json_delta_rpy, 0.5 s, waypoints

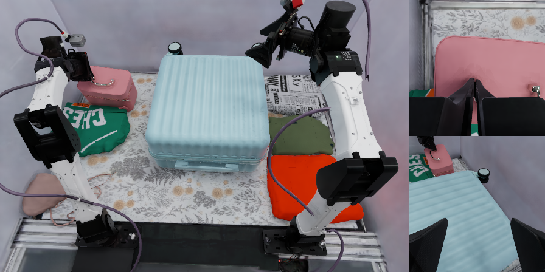R 464 -137 433, 51 85 -11, 86 -50 15, 86. L 565 458 177, 77 -4 -63, -1 -100 5, 4. Camera -97 -3 847, 51 0 -86, 3 -100 1

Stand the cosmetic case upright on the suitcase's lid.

{"right": {"rotation": {"roll": 0.0, "pitch": -0.1, "yaw": 0.0}, "grip": 0.97}, "left": {"position": {"x": 1.5, "y": 4.4, "z": 86.4}, "rotation": {"roll": 2.6, "pitch": -9.9, "yaw": -1.1}, "grip": 0.00}}
